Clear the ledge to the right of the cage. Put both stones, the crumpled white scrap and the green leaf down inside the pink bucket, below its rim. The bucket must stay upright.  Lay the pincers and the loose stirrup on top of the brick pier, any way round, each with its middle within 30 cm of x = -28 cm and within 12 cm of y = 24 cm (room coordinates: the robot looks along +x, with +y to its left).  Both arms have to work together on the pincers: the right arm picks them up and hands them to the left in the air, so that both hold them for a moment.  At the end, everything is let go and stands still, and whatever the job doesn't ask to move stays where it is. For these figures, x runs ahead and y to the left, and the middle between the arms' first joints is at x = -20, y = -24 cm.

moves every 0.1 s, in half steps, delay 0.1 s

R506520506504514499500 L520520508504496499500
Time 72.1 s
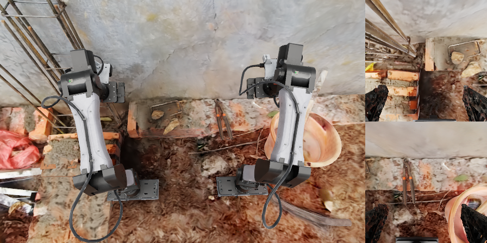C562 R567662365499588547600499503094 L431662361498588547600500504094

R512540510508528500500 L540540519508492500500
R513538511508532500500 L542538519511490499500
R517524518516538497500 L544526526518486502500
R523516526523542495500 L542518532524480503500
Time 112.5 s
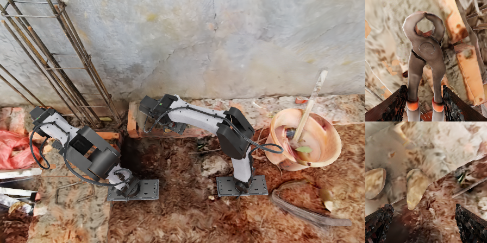C562 R487713358516592535587503451080 L381716333490599504542501591046

R497544522490532493500 L486546491485506466490
R506530514490526493500 L499536491488506471490
R517516505492518491500 L507534490491506481490
R523506499493512489500 L513534492494504486490
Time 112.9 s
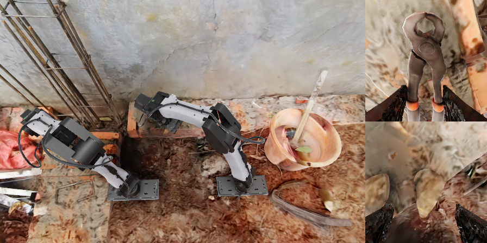C562 R482719362518594530581503441080 L376721333500600498542501591046

R526504498495508488500 L513536492495504488490
R526504498495508488500 L513542492495504488490
R526504498495506488500 L513546492495504488490
R526504498495506488500 L513550493497504489490
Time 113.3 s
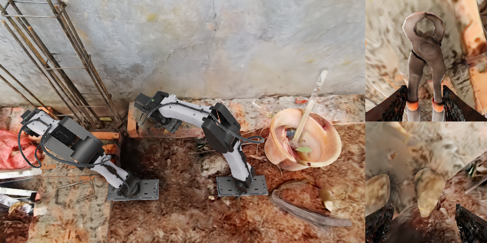C562 R482719362518594529580503440080 L376722332501600498543501590046

R523504499495506488500 L511550493497504491490
R520504498497504491500 L510548495497504491490
R515502498499502491500 L508542494497502491490
R509500499 L508536494497502491490
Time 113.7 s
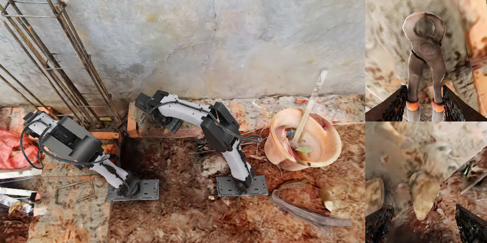C562 R484720362522594526578499438080 L376726332502600498543501590046

R506500502 L509532492497502491490
L511530491497502491490
R501498504 L513530492497502491490
R499498504 L511526493497502491521
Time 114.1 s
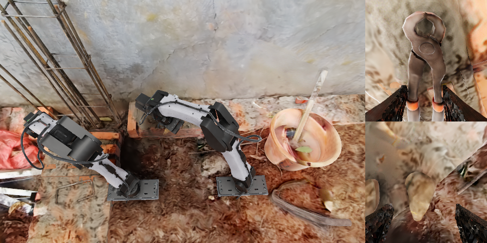C562 R485720361524594526578497438080 L376727332503600497543501590046

L508516496497502495521
L503504499501502498519
hold
hold
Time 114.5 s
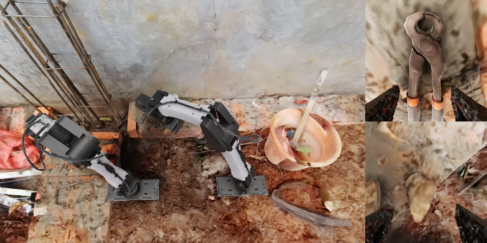C562 R486719362524593527578497438080 L377729332506600496544501590065

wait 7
R501528511497494501500 L500484500
R500556519497488501500 L500468500
R500560519497486501500 L498468499
R502568520497488501500 L497438501
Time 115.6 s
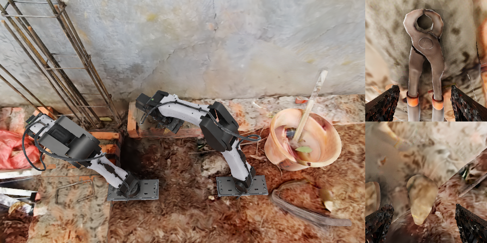C562 R486722363524593527579497439080 L378730331507600496544500590065

R498566520499488504500 L495410503
R495554517500490506500 L497408501
R496546513500492506500 L505400497
R495538509500494506500 L513392493
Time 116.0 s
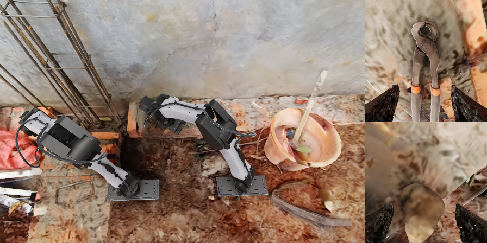C562 R487730365524593527581496442080 L376722332506600497544500590065

R496530507500496506500 L513402493
R497524503 L513426493
R497520501 L518452491
R500518500497496503495 L515466492
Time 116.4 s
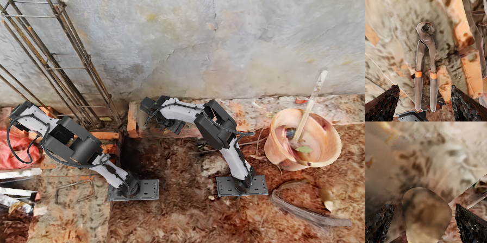C562 R487732366523593528582497442080 L376713332506600496544501590065

R500518500497496501495 L509468497
R503518499497496501490 L505468497
R501516498497498501490 L504468499
R499510497497498501490 L502470501
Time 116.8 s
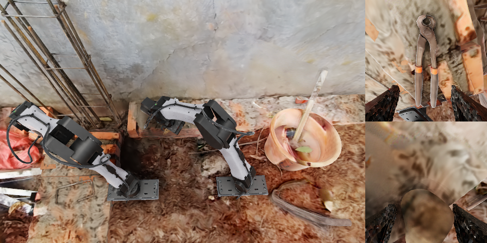C562 R487734366522593528582498443070 L377712332508600495544501590066

R501508498497500501490 L502476501
R502506494496500501490 L502488501
R504506493496500499490
R507506492494500498490
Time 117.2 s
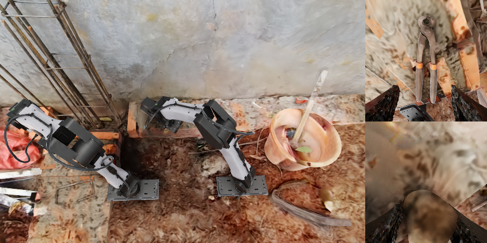C562 R486734367520593530583500444056 L377708331506600497544500590066

R507506492494500498490
R506506494496500499490 L499504502
R506506494496500499495
R506506494496500499495
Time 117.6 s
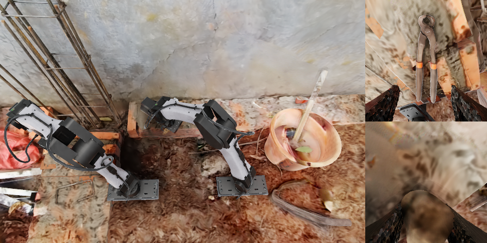C562 R486734367521593529583499444052 L377708331506600496544500590066

R506506494496500499495
R506496494496500499505
R506486494
R506462494
R506442494
R506440494
R511430493498494499500
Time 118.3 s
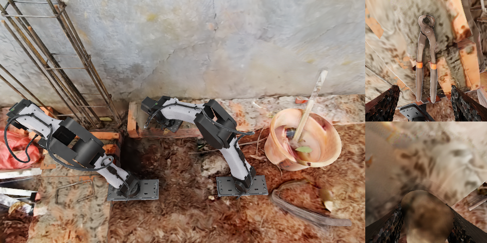C562 R487734366522594527583497444052 L377708331506600496544500590066

R511422499501488503500
R510416501505486506500
R512410502506486506500
R513412500508488507500
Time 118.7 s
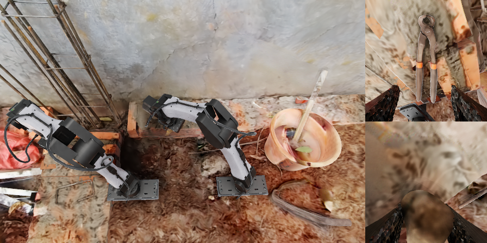C562 R489731365523595523585493448052 L377708331506600496544500590066

R511422497507488504500
R511430497505488504500
R511432499505490504500
R513430500507490504500
